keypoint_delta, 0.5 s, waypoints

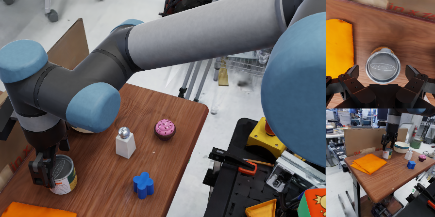R -217 698 473, 0 100 0, 15 0 99, 85. Camera 764, 0 74 67, 100 0 0

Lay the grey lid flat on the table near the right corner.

R499498501508501558491500443
